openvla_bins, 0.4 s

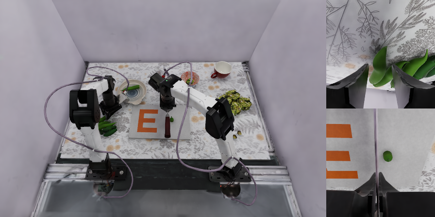R 24 4 962, 4 24 97, 100 -1 -4, 2. L -330 40 1055, -7 62 78, 64 63 -44, 39. Camera 934, -2 -53 -85

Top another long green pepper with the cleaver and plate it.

128 128 128 128 128 128 0 129 130 131 125 128 130 109
